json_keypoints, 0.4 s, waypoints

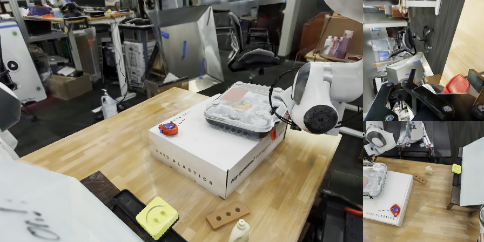R 335 -416 144, 22 -91 -36, -4 36 -93, 84. Camera 276 455 538, 47 -73 -50, -85 -53 -3
{"arm": {"points": [308.2, -307.2, 187.3, 336.9, -434.6, 192.8, 332.3, -397.7, 96.1]}}

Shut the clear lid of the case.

{"arm": {"points": [309.2, -304.7, 203.7, 353.1, -427.6, 210.2, 322.3, -400.1, 115.4]}}
